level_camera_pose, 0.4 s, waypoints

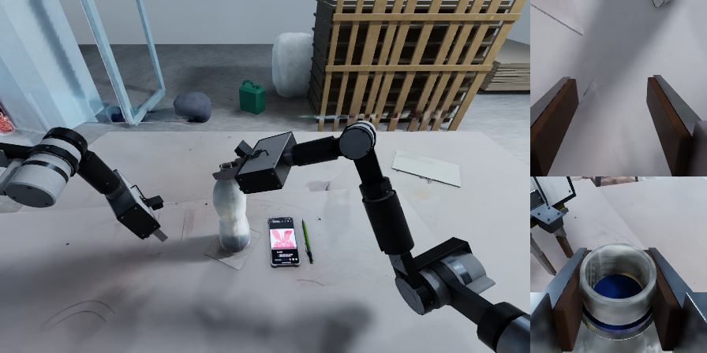R -97 353 450, -86 43 28, 31 0 95, 25. L -262 500 397, 20 96 17, 64 0 -77, 37. Base. Head 0 39. Camera 621, 0 63 77, 100 0 0
R476588363414543528531500595025 L434625349520596517564500423037 B500500500 E500500

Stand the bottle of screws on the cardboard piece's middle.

R476589363414543529532500595000 L434625349520597517565500424036 E500499
